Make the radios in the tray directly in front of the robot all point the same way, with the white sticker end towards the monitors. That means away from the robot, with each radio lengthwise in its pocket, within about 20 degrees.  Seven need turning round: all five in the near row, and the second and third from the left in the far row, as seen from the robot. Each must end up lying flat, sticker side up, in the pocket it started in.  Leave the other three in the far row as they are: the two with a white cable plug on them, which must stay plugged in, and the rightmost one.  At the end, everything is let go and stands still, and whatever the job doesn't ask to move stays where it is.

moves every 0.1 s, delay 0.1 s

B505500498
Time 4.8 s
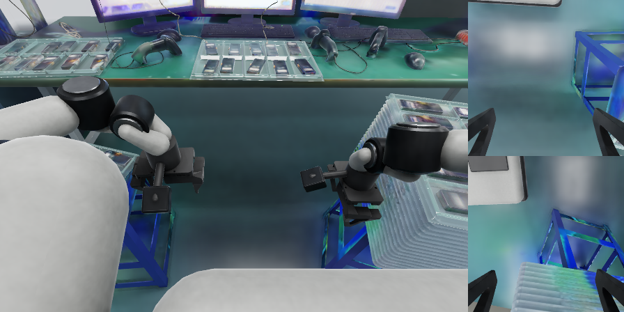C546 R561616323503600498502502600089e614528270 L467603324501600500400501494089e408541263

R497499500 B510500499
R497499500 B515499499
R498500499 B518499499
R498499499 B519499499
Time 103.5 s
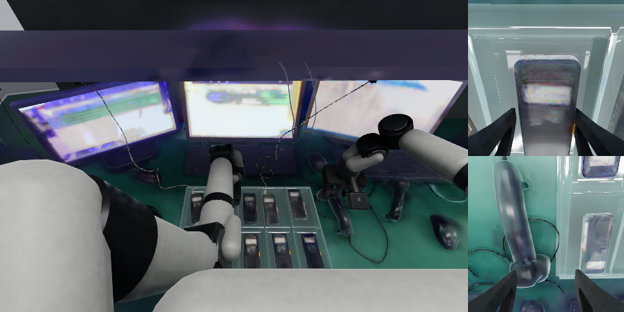C546 R580647348501600501400500502052e609565280 L497673354500600500600500500052e493595284

L504498499
L504498500
L502490501
L502482501
L502480504501508500500
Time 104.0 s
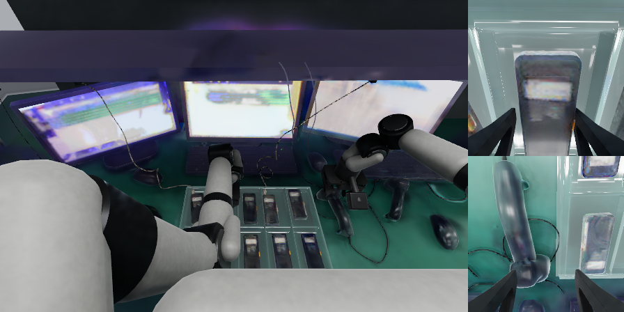C546 R580647348501600501400500502052e609565280 L497671354500600499600500500052e492595284

L504484503501517499500
L499489499499520500500
L485489501500519504500
L490486503500519502500
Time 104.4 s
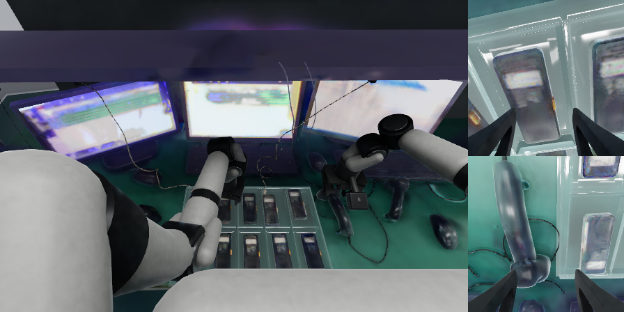C546 R580647348501600501400500502052e609565280 L500665354501600500597499478052e481594286

L495485501500520500500
L495483503501520501500
L493483504501519501500
L496480505501519500500
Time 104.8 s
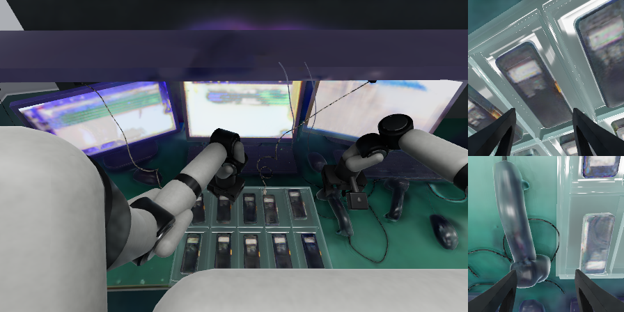C546 R580647348501600501400500502052e609565280 L499660353500600498587499450052e468586291

L497478506501519500500
L497485506501511500500
L498492505501503500500
L500498502
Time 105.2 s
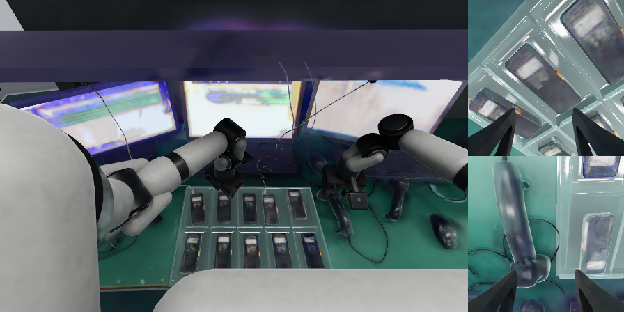C546 R580647348501600501400500502052e609565280 L498654355499600500575501433052e461575296

hold
hold
hold
hold
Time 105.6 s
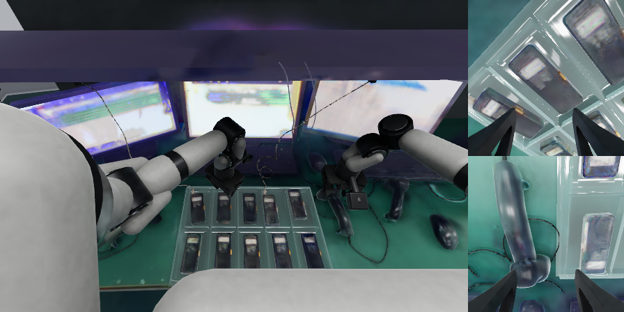C546 R580647348501600501400500502052e609565280 L498653355499600500575501433052e461574296

hold
hold
hold
hold
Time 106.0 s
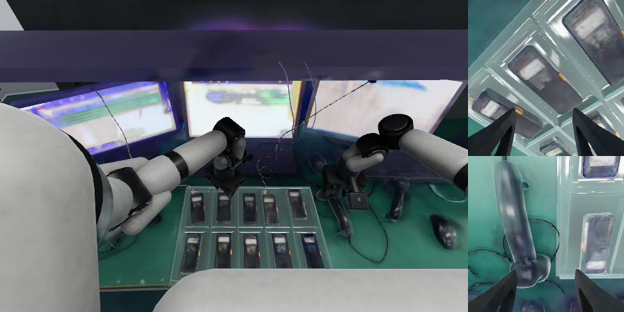C546 R580647348501600501400500502052e609565280 L498654355499600500575501433052e461574296

hold
hold
hold
hold
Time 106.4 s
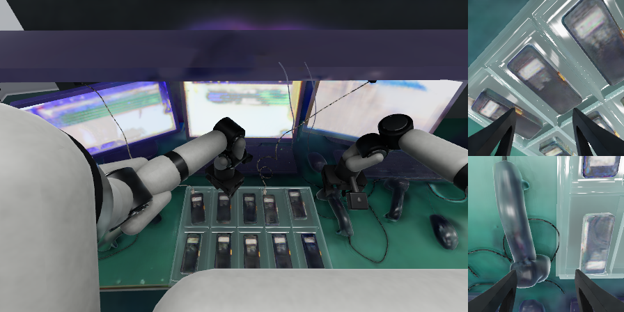C546 R580647348501600501400500502052e609565280 L498654355499600500575501433052e461574296

done
